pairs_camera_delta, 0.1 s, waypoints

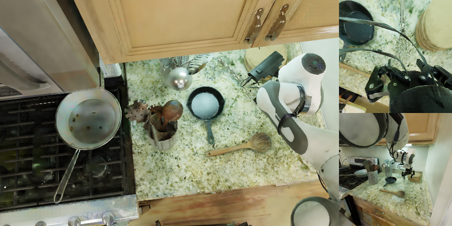R 382 -77 1083, -6 18 98, 78 -60 16, 88. Camera 1104, -1 -31 -95

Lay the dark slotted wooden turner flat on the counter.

position x=-10 y=+38 z=-76 rotation rx=+1.7 ry=+2.2 rz=-15.6 grip=-1
